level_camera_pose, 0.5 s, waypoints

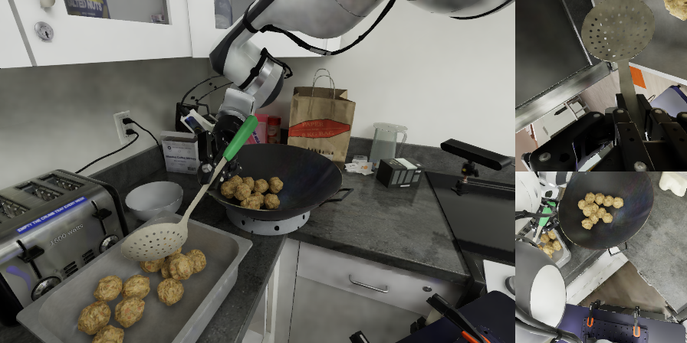R -93 248 437, -21 43 -88, 52 81 27, 17. Camera 492, 0 46 89, 100 -1 0
R477562359479543412552581527017

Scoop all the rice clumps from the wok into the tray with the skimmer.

R493558365470558425544579543000
